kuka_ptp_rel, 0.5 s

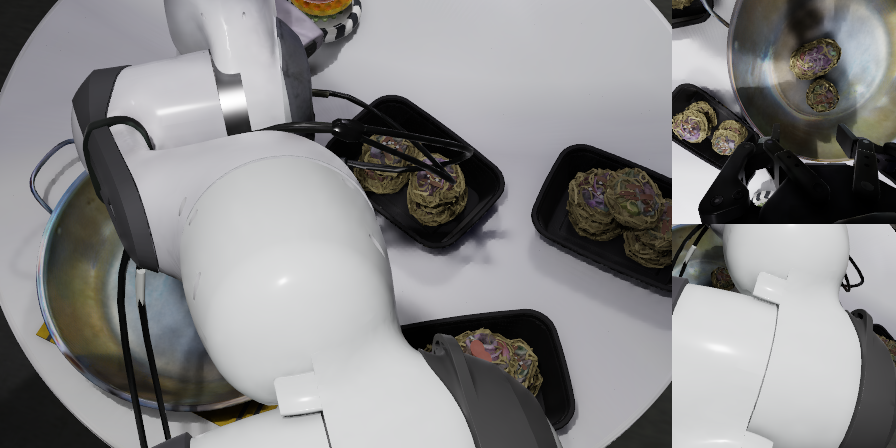R joints -17 35 -2 -92 0 130 14, 663 -234 160, 3 -4 -100, 53 85 -1, 69. Camera 141 -13 1105, 40 -25 -88, -53 -85 0

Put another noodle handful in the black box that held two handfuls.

PTP_REL {A1 0.60, A2 0.91, A3 0.59, A4 2.08, A5 0.43, A6 -2.50, A7 -0.22}
GRIP(69.6)
